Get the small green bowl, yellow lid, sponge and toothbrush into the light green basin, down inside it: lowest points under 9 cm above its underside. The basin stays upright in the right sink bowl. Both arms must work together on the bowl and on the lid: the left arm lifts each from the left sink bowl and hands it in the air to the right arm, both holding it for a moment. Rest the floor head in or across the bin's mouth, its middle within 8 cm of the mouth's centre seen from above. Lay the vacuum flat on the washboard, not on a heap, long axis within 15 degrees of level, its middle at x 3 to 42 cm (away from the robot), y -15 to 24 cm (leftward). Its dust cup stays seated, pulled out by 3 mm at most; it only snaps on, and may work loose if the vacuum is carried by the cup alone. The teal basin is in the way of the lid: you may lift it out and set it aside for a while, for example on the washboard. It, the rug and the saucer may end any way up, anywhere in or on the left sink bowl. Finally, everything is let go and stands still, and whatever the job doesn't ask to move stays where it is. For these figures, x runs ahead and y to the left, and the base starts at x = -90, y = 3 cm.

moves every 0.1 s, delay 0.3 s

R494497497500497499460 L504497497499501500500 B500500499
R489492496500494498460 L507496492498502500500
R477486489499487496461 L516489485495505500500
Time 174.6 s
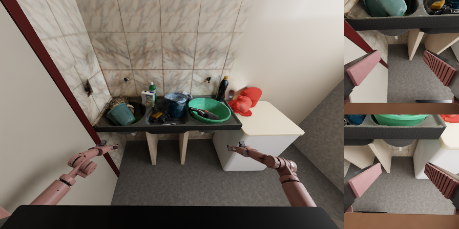C539 R609679381499567574600499502081e611624254 L384679384500566575600502498082e377623257 E500539

R466481483499481495481 L523484478493507500500
R457477477498476494495 L533477472492509499500
R451474472497473493500 L539474467490510499500
R448472472498472492500 L541471466489511499500
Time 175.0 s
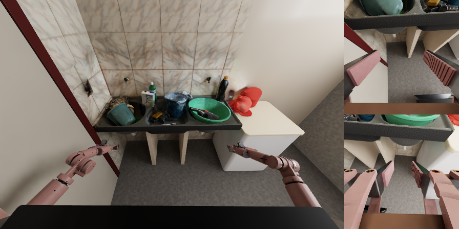C539 R601675377491568573599496515035e615623252 L389675380504570572600502493082e375623257 E500539

R449472473499473493500 L541471467490512499500
R448471472498472493500 L542470467490512499500
R450472473498472493500 L542471468490511500500
R448471473499472493500 L543469468490512499500
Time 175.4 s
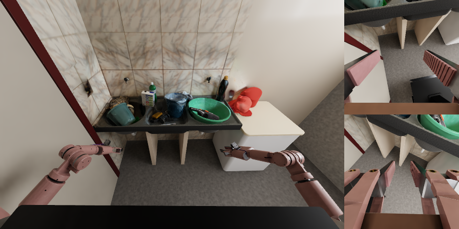C539 R580665365471574561584490553032e626619255 L405665365514580558598499478082e375623261 E500539

R450473473498473493500 L542470467490512499500
R448471473498472493500 L538472471491510499500
R448471474499472493500 L535475475492509499500
R451472476499474494500 L528480480494508499500
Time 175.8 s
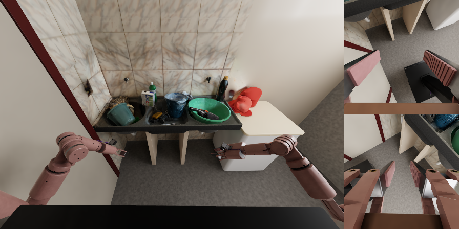C539 R556654352456580541554487583032e629615271 L422653351522589541592494462082e381621274 E500539

R455475478499476495500 L523484484495507499500
R465480484500481496500 L514490489496504499500
R471483487499485497500 L509493493498502499500
R482489492500491498500 L504497496
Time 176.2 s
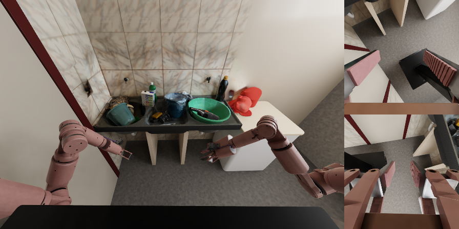C539 R534643339451585519515487598032e619609291 L435644340527592528587489452082e392618285 E500539

R489493496501494498500 L502499498
R496497499500497499500
R500499502
R502500503
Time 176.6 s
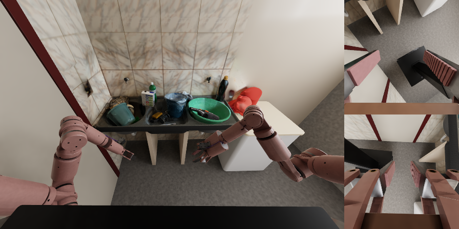C539 R523637333452587508495489599032e608605301 L438641338528593524586487450082e396616288 E500539

R502500503
R501500502
hold
hold
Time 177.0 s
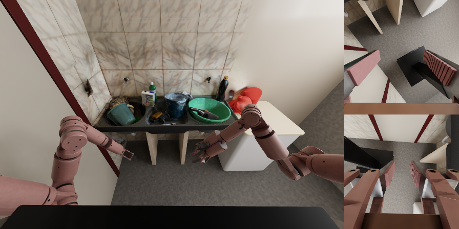C539 R522637333452587506493489599032e606604302 L438641338528593524586487450082e396617288 E500539

hold
R500507501e501507500 L500507500e500507500
R500514500e500514500 L500514500e500514500
R501518500e500518499 L500518500e500518500
R500518500e500518500 L500518500e500518500
R500517499e500519503 L500517499e501519504
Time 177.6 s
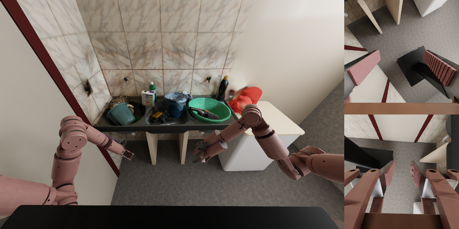C539 R530646335452588506492489599032e615613305 L447651339528593524586487451082e405626288 E500539

R500519500e500521503 L500519500e501521504
R500518500e500519501 L500518501e501519501
R500518500e500518500 L500518500e500518500
R500511499e500513502 L499512499e501514503
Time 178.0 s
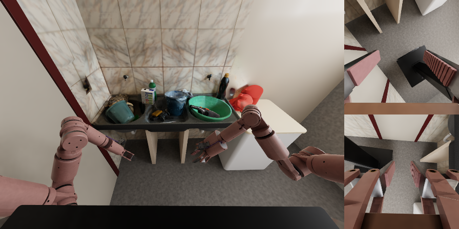C539 R528644332452588506492489599032e613610300 L444648335528593524586487450082e402623285 E500539

R500507500e500509503 L500506501e501509504
R500503500e500505502 L500503500e501505504
R500503500e500505503 L500503500e502506504
R500503500e500506504 L500503500e502506505
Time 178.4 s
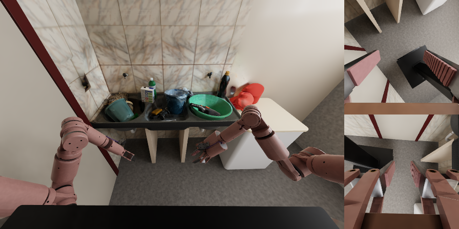C539 R525644336452588506492489599032e610610305 L441648340528593524586487450082e399623289 E500539

R501504501e500505501 L501504501e501505502
R500503500e500503500 L500503500e500503501
R500503500e500504501 L500503500e500504501
R500503499e500504502 L500503500e501505502
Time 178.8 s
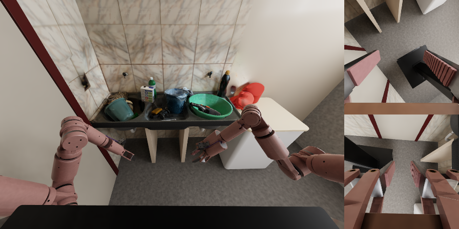C540 R529645332452588506491489599032e614611302 L446649335528593524586487451082e404624285 E500539

R500503499e500505502 L500503500e501505503
R500503500e500505503 L500503500e502506504
R500503500e500505504 L499503499e502506504
R500504501e500505501 L500503500e501505502
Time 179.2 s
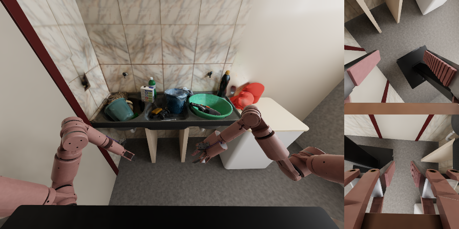C540 R530645332452588505491489599032e615612302 L446650335528593524586487451082e404625284 E500539

R500503500e500503500 L500502500e500503501
R500503500e500503501 L500503500e500504501
R500503500e500504501 L500503500e501505502
R500503500e500505502 L500503500e501505503
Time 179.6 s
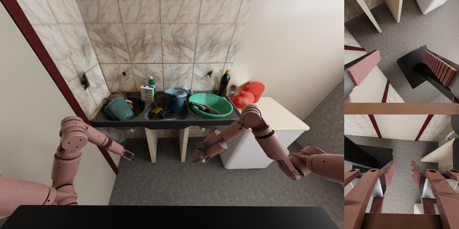C539 R527646333452588506493489599032e612612302 L444650337528593524585487450082e402625287 E500539

R500503500e500505502 L500503500e501506503
R500503499e500506503 L500503500e502506504
R500503500e500505501 L500503501e501505502
Re501502501 Le500502501
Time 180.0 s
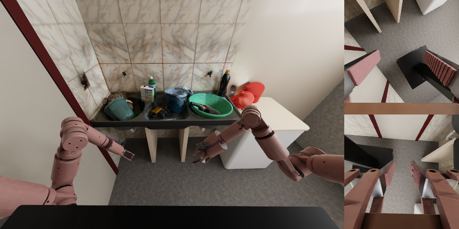C539 R528646333452588506492489599032e612613302 L444651337529593524586487450082e401625287 E500539

Re501502501 Le500502501
Re500502501 Le500502501
Re500502501 Le500502501
Re500502501 Le500502501
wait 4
B505501499
B510501499
B515502499
B518502499
B519502499
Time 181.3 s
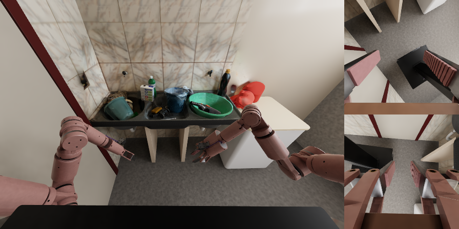C539 R530640332452588507493489599032e614607301 L446645336528593524586487450082e404620286 E500539

B519503499
B519503499
B519503499
B520503499
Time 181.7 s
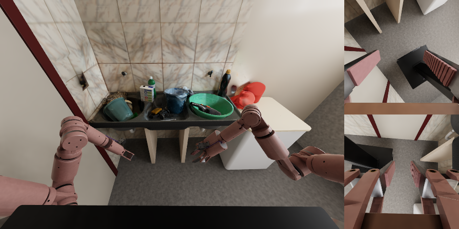C540 R526644335452588507493489599032e611610304 L442648339528593524586487450082e400623289 E500539

B520503498
B520503498
B520503499
B519503499
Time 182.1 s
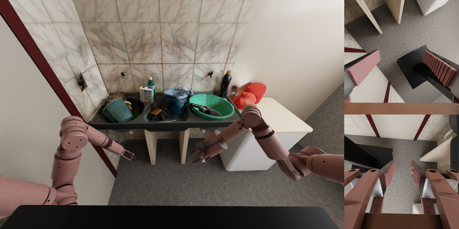C539 R528640335452588507493489599032e612606303 L444644339528593524585487450082e401619289 E500539

B519503499
B519503499
B519503499
B519503499
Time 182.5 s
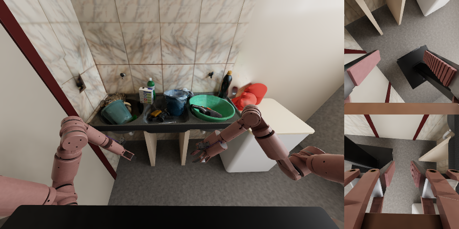C539 R527640332452588507493489599032e612607300 L443645336528593524585487450082e401620286 E500539

B519503498
B520503498
B520503499
B520503499
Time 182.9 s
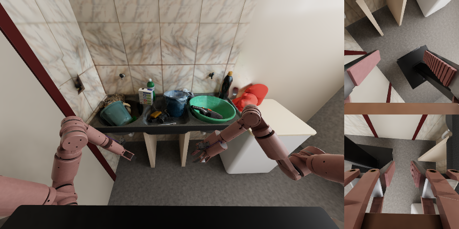C539 R530641335452588506492489599032e615607304 L446645338528593524586487451082e404620287 E500539

B520503499
B519503499
B519503499
B519503499
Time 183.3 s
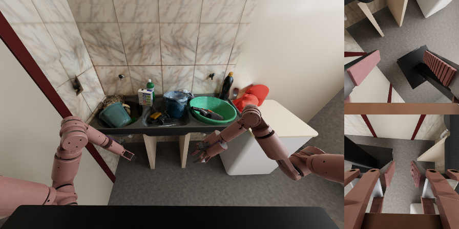C539 R526638335452588506492489599032e611604304 L442642338528593524586487450082e401617288 E500539

B519503498
B519503498
B519503499
B519503499
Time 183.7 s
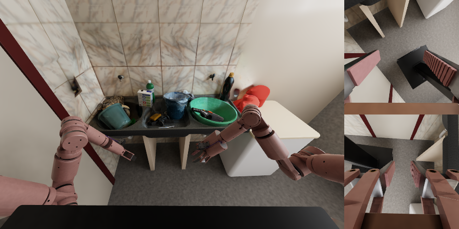C539 R531645335452588506492489599032e615611303 L447649338528593524586487450082e405624288 E500539

B520503499
B520503499
B520503499
B520503499
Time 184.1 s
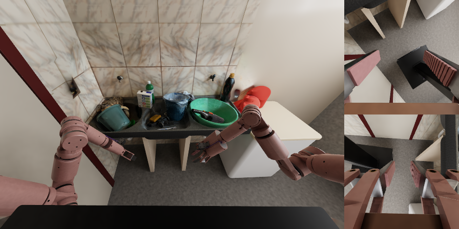C540 R529644332452588506492489599032e614611301 L445649336528593524586487450082e403623285 E500539

B519503499
B519503498
B519503498
B519503499
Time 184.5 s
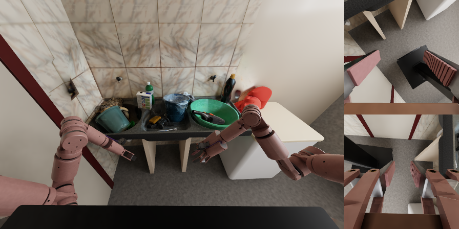C539 R531641336452588506492489599032e615607305 L447645339528593524586487450082e405620289 E500539

B519503499
B519503499
B520503499
B520503498
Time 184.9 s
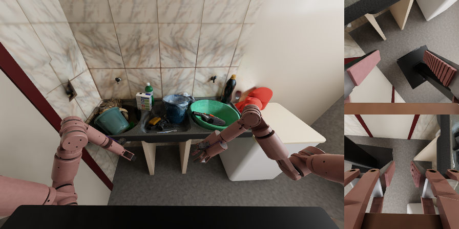C539 R528644331452588506492489599032e612610300 L444648335528593524586487450082e402623285 E500539

B520503498
B520503499
B519503499
B519503499
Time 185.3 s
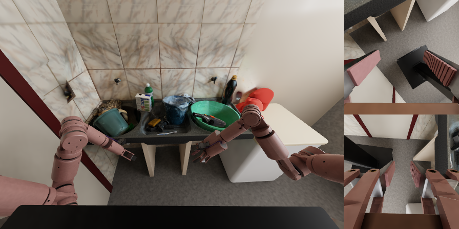C539 R529637338452588506492489599032e613603307 L445641341528593524586487451082e403616290 E500539

B519503499
B519503499
B519503499
B519502499
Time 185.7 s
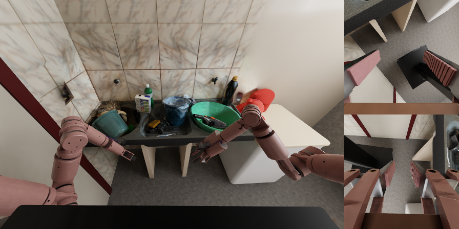C539 R530641333452588506492489599032e614607302 L446645337528593524586487450082e404620287 E500539

B519502499
B520503498
B520503498
B520503499
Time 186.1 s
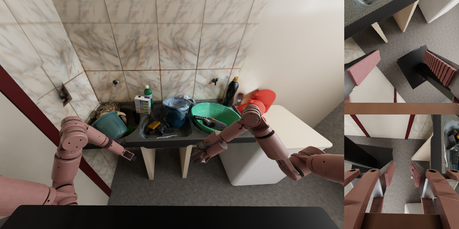C539 R527641334452588506492489599032e612608303 L444646338528593524586487450082e402620287 E500539

B519503499
B519503499
B519503499
B519503499
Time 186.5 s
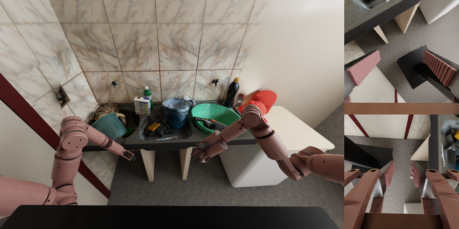C539 R524638333452588507493489599032e608605301 L440643337528593524585487450082e398617287 E500539

B520503498
B520503498
B520503499
B519503499
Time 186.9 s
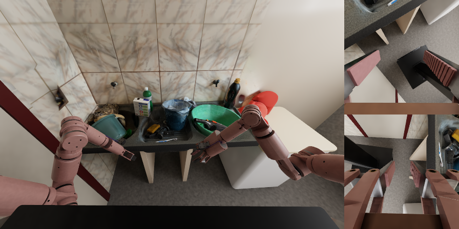C539 R529640335452588506492489599032e614607305 L445645339528593524586487451082e403619288 E500539

B519503499
B519503499
B519503499
B519503498
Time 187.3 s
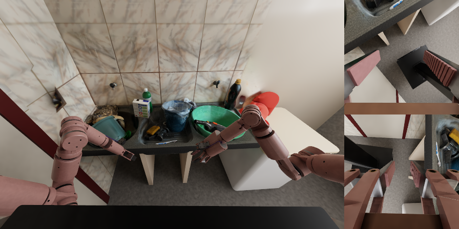C539 R529644336452588507493489599032e614610304 L445648340528593524585487450082e403623290 E500539

B519503498
B519503499
B520503499
B520503499
